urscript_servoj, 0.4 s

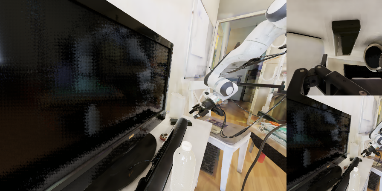R joints -91 53 26 -114 68 150 -148, 454 342 73, -15 72 -67, -99 -16 4, 88. Camera -347 527 403, 94 22 -24, 24 -97 3
servoj([-1.5879, 0.9223, 0.4471, -1.9871, 1.1945, 2.6113, -2.5761])
rq_move(0)

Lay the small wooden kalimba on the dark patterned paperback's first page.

servoj([-1.3514, 0.6104, 0.3906, -2.2462, 1.1272, 2.8114, -2.1223])
rq_move(2)
